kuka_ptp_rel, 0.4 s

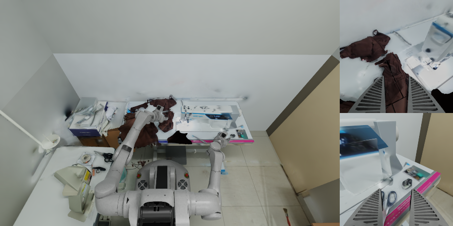R joints -85 -13 18 -117 42 -54 -50, 579 -540 84, 64 -56 -52, -66 -75 0, 68. L joints 33 6 29 -77 -30 77 0, 744 -14 139, 58 -34 -74, -50 -86 0, 53. Camera -129 -41 1233, 64 -2 -77, -1 -100 1

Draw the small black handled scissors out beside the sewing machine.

R: PTP_REL {A1 0.18, A2 1.10, A3 0.34, A4 -0.03, A5 -1.57, A6 -0.40, A7 1.06}
R: GRIP(70.1)
L: PTP_REL {A1 -0.04, A2 0.02, A3 0.11, A4 0.01, A5 0.03, A6 -0.29, A7 -0.04}
L: GRIP(55.0)
